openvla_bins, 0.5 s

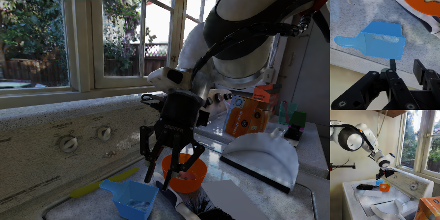R -14 133 304, -34 92 -22, 92 27 -28, 33. Camera 300, 7 -96 -26

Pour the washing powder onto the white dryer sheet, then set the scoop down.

124 149 130 129 127 127 82
